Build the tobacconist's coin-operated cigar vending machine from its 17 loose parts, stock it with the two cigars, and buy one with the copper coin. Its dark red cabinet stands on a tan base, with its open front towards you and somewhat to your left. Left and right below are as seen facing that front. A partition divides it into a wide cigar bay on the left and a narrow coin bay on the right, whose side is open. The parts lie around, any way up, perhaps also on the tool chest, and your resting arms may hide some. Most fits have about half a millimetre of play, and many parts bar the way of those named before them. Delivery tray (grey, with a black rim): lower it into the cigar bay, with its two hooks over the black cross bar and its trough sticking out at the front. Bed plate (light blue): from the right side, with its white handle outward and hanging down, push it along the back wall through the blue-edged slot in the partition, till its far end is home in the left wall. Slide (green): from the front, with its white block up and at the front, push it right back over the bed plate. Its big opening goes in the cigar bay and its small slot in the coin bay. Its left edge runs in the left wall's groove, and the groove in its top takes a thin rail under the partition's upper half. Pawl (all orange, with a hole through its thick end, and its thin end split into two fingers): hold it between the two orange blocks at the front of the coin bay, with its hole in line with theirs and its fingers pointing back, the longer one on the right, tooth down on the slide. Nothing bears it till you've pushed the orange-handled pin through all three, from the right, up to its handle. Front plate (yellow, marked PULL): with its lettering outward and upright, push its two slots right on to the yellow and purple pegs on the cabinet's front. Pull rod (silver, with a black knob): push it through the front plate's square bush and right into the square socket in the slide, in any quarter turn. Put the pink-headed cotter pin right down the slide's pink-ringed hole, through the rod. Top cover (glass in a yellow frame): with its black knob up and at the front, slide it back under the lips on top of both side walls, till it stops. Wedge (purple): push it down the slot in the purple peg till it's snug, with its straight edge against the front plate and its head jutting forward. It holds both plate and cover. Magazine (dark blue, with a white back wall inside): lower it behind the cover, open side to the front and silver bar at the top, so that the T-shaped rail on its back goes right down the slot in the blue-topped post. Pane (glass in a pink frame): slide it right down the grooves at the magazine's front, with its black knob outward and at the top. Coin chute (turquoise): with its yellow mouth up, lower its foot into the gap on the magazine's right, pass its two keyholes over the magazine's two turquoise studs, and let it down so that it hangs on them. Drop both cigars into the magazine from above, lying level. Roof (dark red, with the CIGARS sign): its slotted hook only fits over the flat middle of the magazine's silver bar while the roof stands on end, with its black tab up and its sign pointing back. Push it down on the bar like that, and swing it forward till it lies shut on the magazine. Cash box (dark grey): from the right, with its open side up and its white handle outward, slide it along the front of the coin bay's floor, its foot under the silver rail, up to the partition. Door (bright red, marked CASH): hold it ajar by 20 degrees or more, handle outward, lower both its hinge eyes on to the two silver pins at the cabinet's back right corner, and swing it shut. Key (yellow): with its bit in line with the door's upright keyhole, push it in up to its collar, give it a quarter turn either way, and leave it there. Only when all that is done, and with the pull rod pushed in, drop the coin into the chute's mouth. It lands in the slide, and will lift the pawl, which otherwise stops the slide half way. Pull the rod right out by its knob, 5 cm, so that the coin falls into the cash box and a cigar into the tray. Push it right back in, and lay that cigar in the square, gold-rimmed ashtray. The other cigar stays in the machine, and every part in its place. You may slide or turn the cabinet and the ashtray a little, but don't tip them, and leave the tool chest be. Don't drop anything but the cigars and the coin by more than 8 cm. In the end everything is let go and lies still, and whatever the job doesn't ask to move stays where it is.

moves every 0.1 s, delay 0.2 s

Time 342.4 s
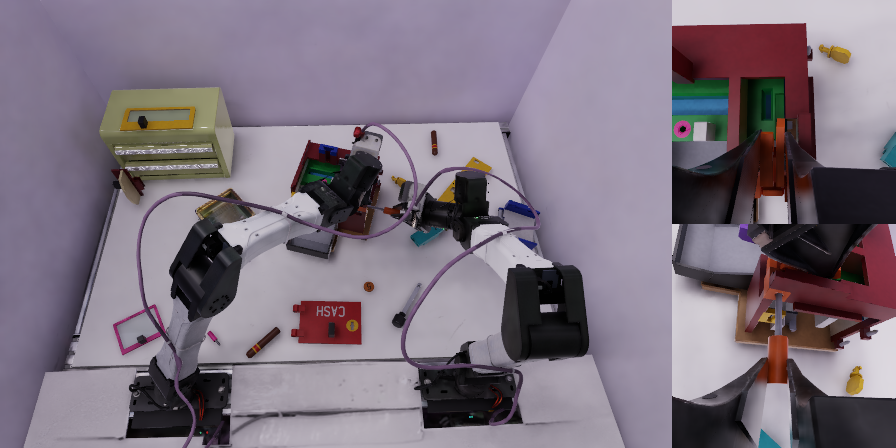C560 R542705379415536538524463590016 L524701398525552582596500471019

L498498502
L498498502
L498498502
L498498502
L498498502
L498498501
L498498501
L498498501
R498499500 L498498502
R497499500 L498499501
R496499500 L498498501
R495499501 L498498501
R495499501 L498499501
R494499502 L498499501
R493499502 L499498503
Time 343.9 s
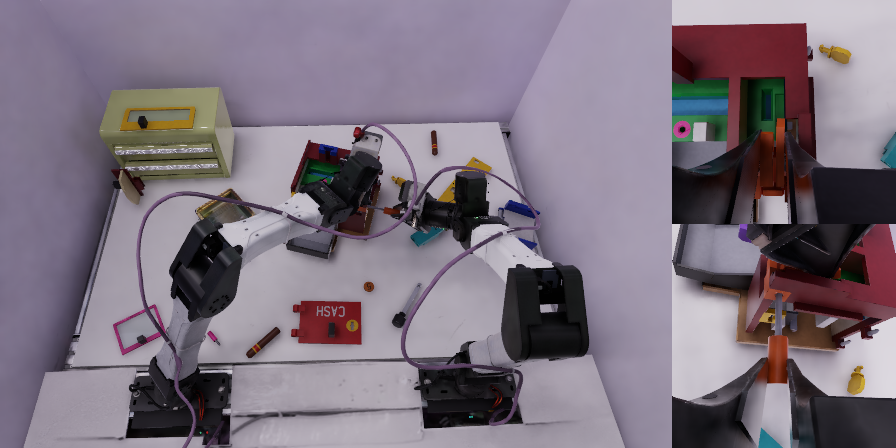C560 R542705379415536538525464590016 L524701398525552582596500471019

R493499502 L499497504
R493499502 L500496503
R494499502 L500495501
R495499502 L500496499
R495499502 L499497498
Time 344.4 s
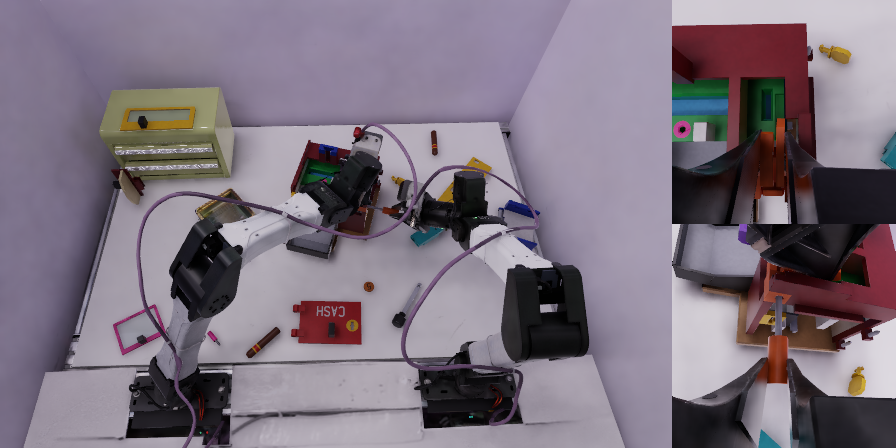C560 R541705379415537538525464590016 L524701398525552582596500471019

R495499502 L499498497
R496499501 L499499497
R497499501 L498501498
R498499501 L498502499
R498499501 L498503501
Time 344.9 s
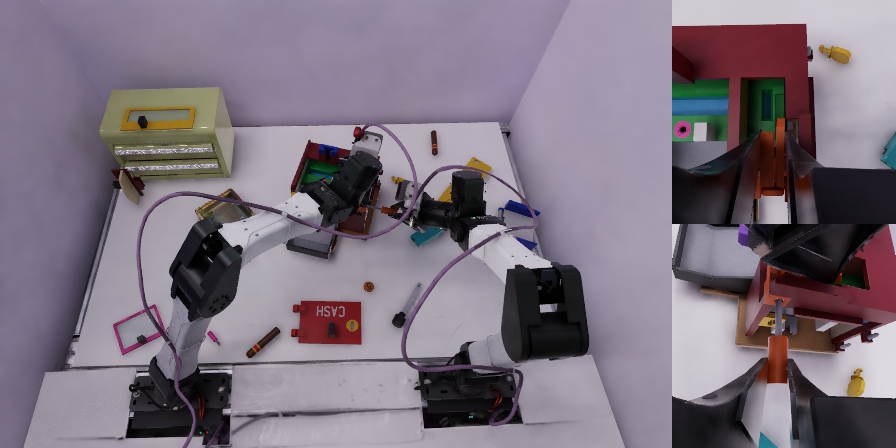C560 R540705379415537538525463590016 L524701398525552582596500471019

R498499501 L499503502
R498499501 L499502503
R498499501 L499501504
R497499501 L499500502
R496500502 L500499500
R495499502
R494499502
R494499502
R494499502
R495499502
R496500502
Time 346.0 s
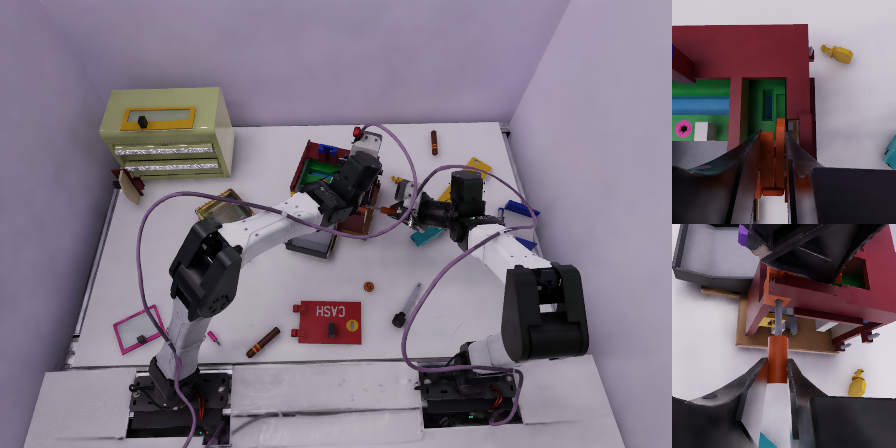C560 R540705379415537539525464590016 L524701398524552582596501472019

R496500502
R496499502
R496500502
R496500502
R496500502
R496500502
R496499502
R496499502
R496500502
R497500502
R499499502
R499500502
R500500502
R501500502 L501500503
R502499501 L501501505
R501499501 L501502503
R501500501 L502504501
L501503499
L501503497
L500501497
L500500496
L500498497
L499496498
L499496500
R501500501 L500495502
R501499501 L500496503
L501497505
R500500501 L501498502
R498500501 L501500500
R496500502
R495500502
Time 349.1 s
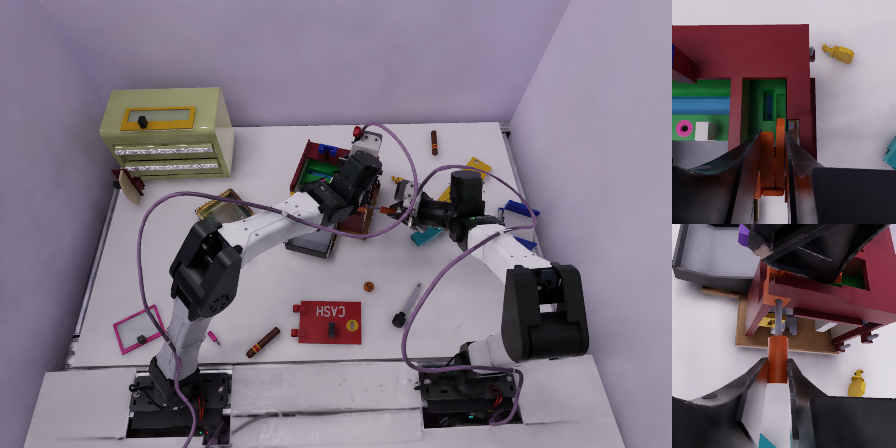C560 R540705379415537539525463590016 L523701398524552582596501472019

R496500502
R496500502
R496500502
R496500502
R496500502
R496500502
R496499502
R496500502
R496500502
R496500502
R496500502
R496500502
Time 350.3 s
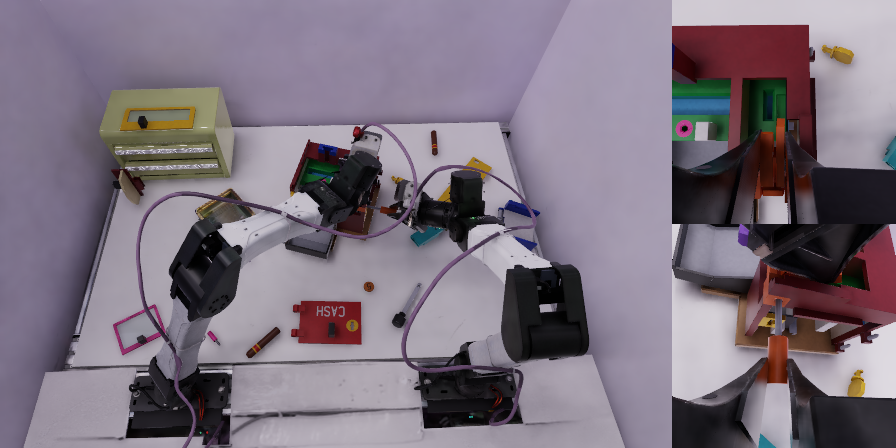C560 R540705379415537539525463590016 L523701398524552582596501472019

R496500502
R498500502
R500500501
R501500501
R503500501
R504500500
R505500500
R507500499
R508500499
R508500499
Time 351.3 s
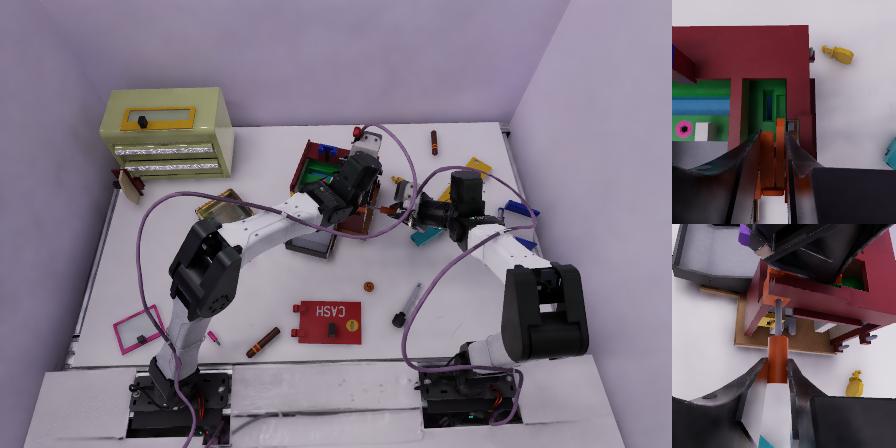C560 R540705379415537538524462589016 L523701398524551582596501471019

R508500499
R508500498 L500503497
R508500498498501502490 L500503497
R508500498497501502490 L500503497
R506501498497501502490 L500503497
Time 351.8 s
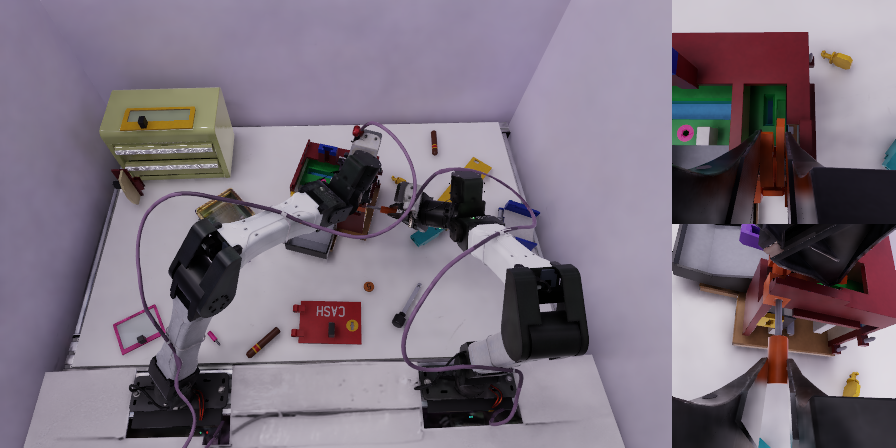C560 R540705379415536538523460589016 L524700399524550583596500472019

R505501498 L500503497
R503502499 L500503497
R502503499 L500503497
R502503500 L500503497
R502503500 L500503497
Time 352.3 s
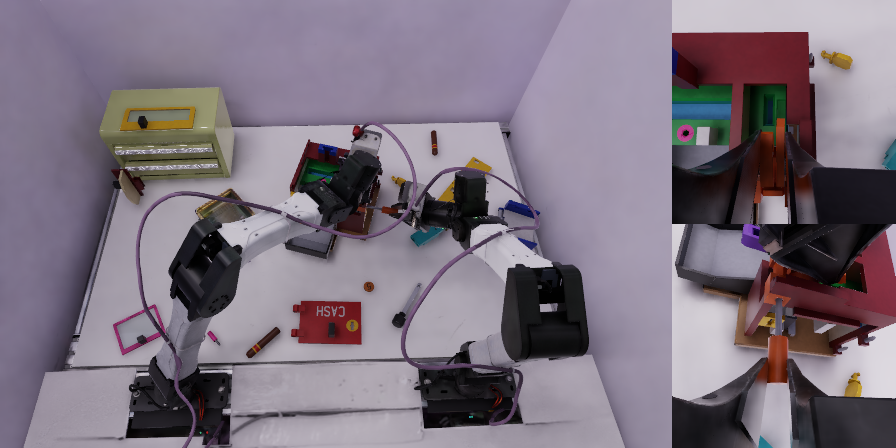C560 R541705379414535537523462589016 L524700399524550583596500472019

R502503500 L500502497
R502502500 L500502498
R502502500 L501501498
R502502500 L501501498
R502502500
R502502500
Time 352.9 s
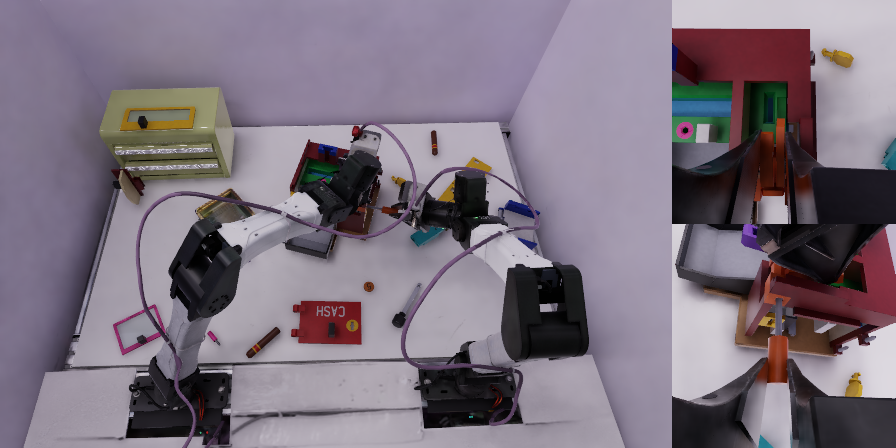C560 R541705379414535537523462590016 L523700398524551583596500472019

R502502500
R502502500
R501502500 L499501499
R501502500 L498501500
R501502500 L498501500
R501502500
R501502500
R501502500
R501502500
R501502500
R500502500
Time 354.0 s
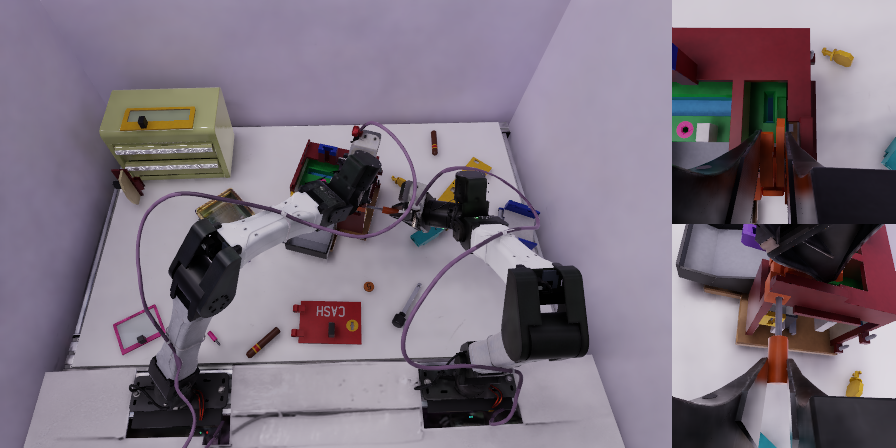C560 R541705378414535537524463590016 L523700398524551582596500472019

R500502500
R500502501 L498501500
R501502501 L498501500
R501502501
R501502501 L498499500
R501502501 L498498501
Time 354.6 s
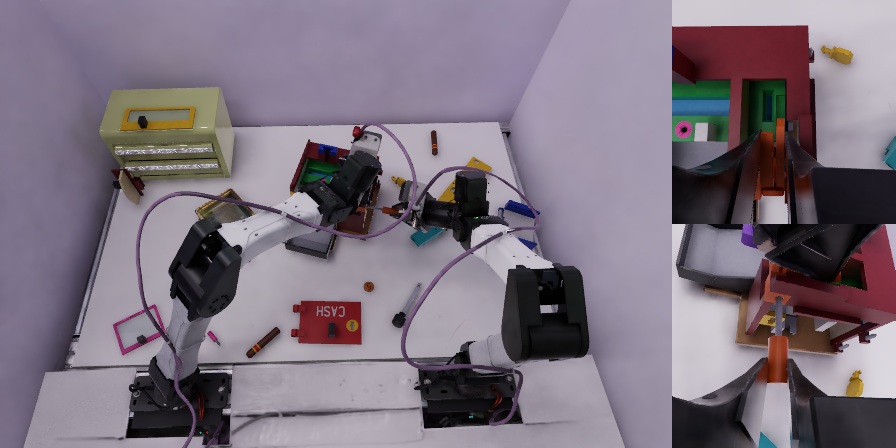C560 R541705378414535537524463590016 L524701398525552582596500471019

R501502501 L498497501
R501502501 L498497501
R499502501 L498497501
R498502501 L498497501
R497502501 L498497501
R497502502 L498497501
R496502502 L498497501
R496502502 L498497501
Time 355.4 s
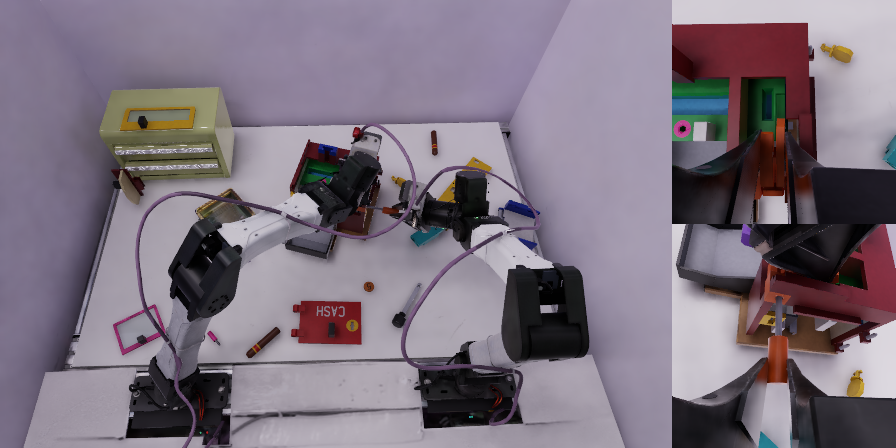C560 R541705378414535537524463590016 L524701398525552582596500471019

R496502502 L499497503
R496502502 L499496505
R496502502 L500494503
R497502502 L500493501500500500490
R497502502 L500494499
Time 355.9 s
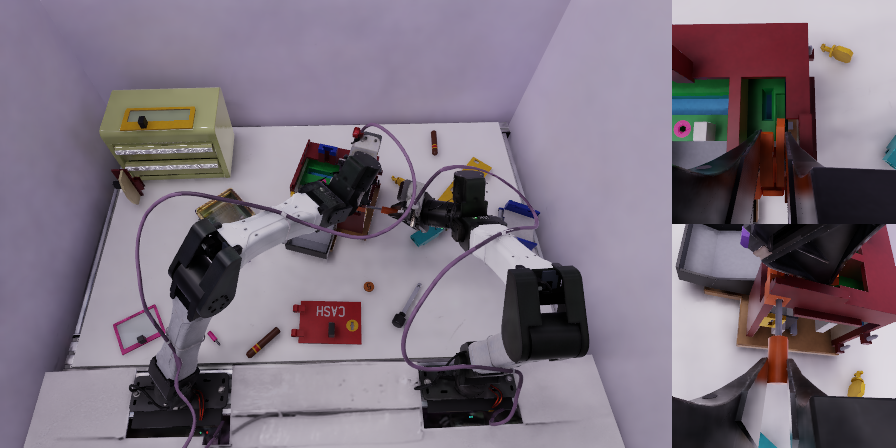C560 R540705379414535538524464590016 L524701398525552582596500471019

R498502502 L499494497
R498502502 L499496496
R498502502 L498498496
R499502501 L498500498
R499502501 L498502500
R499502501 L498502502
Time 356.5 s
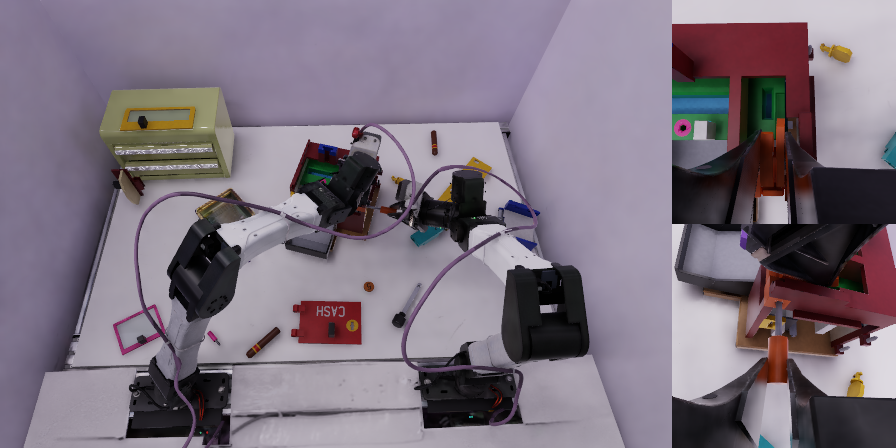C560 R540704379414535538524463590016 L523701397525551582596500471019

R499502501 L499503503
L500502505
L500500506
R498501502 L500499504
R497501502 L500498501
R496501502 L500498501
R495501502 L500498501
R495500502
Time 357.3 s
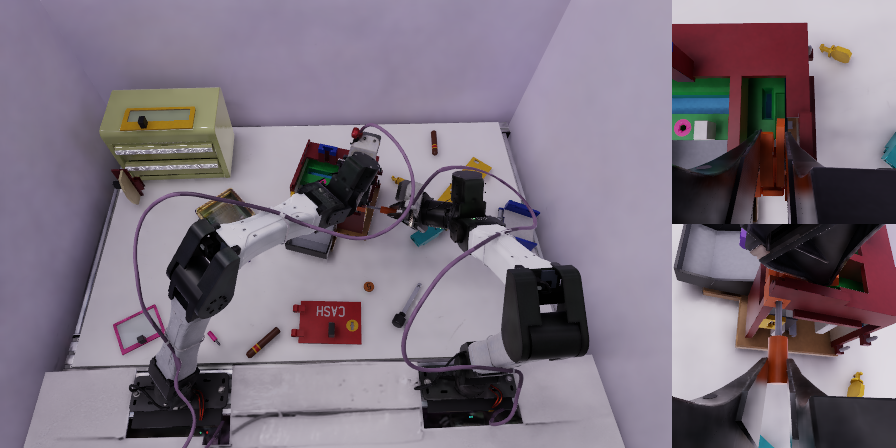C560 R540705379415535538525463590016 L523701397525551582596500471019

R495500502
R495499502 L500498501
R495499502 L501498501
R496499502 L501498502
R496499502 L502499502
